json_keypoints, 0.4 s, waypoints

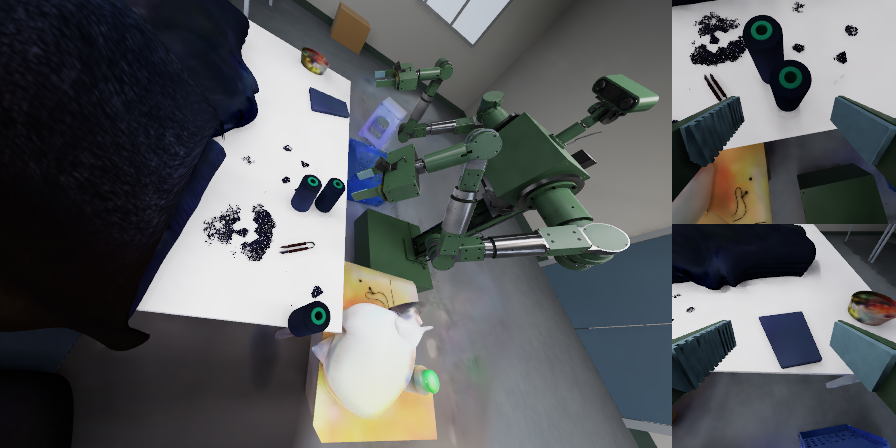R 638 -365 214, 85 0 -53, 0 -100 0, 86. L 716 260 157, 52 -10 -85, -20 -98 0, 81. Base. Camera 939 653 495, -35 -55 -76, -90 -4 44
{"right": {"points": [536.5, -365.1, 277.8, 638.3, -312.1, 214.4, 638.4, -418.0, 214.4]}, "left": {"points": [654.0, 272.5, 258.4, 706.4, 210.6, 156.5, 726.2, 309.6, 156.5]}, "base": [0.0, 0.0, 0.000]}

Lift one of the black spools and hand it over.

{"right": {"points": [536.6, -365.1, 277.9, 638.4, -311.9, 214.5, 638.6, -417.8, 214.6]}, "left": {"points": [684.0, 255.9, 228.0, 741.5, 198.7, 126.3, 754.3, 298.0, 127.1]}}
